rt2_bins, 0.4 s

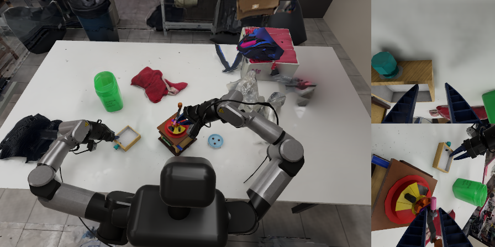R 421 23 234, 15 69 -71, 15 69 71, 18. L 445 394 40, 40 -31 -86, 61 79 0, 41. Camera -130 -32 1051, 55 3 -83, 5 -100 0

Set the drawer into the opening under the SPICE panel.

0 128 128 128 128 128 128 211 130 126 122 128 128 128 151
